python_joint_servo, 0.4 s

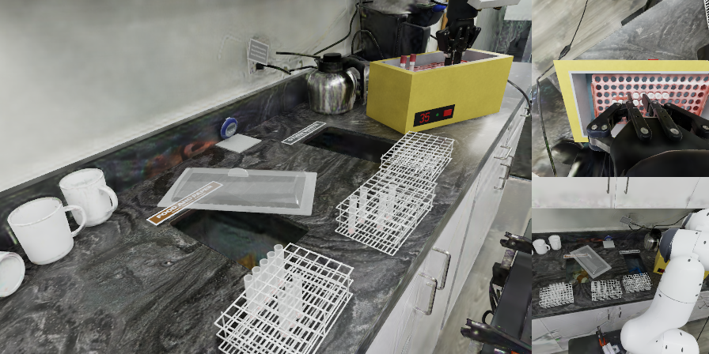R joints -17 27 -25 -93 14 117 -26, 531 -418 158, 0 0 -100, 37 93 0, 27. Camera 105 671 414, 66 -57 -49, -68 -73 -7
arm.servo_j([-0.304, 0.480, -0.440, -1.617, 0.240, 2.048, -0.449])
arm.gripper.move(0.027)

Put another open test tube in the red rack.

arm.servo_j([-0.279, 0.414, -0.459, -1.597, 0.208, 1.966, -0.419])
